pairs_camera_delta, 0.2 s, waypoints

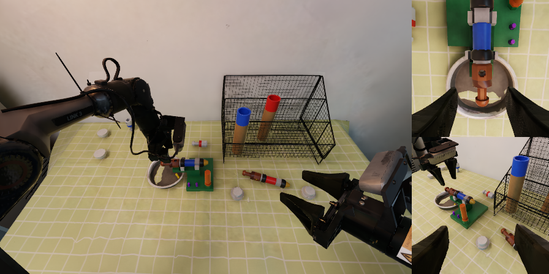R 177 96 332, -58 -26 77, 78 -44 44, 69. L -118 48 537, 19 66 72, 0 74 -67, 48. Camera 548, -2 -69 -73

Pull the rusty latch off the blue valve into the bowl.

R: position x=+1 y=-2 z=-1 rotation rx=+0.2 ry=+0.1 rz=+0.4 grip=+1 | L: position x=+1 y=+2 z=+2 grip=-1
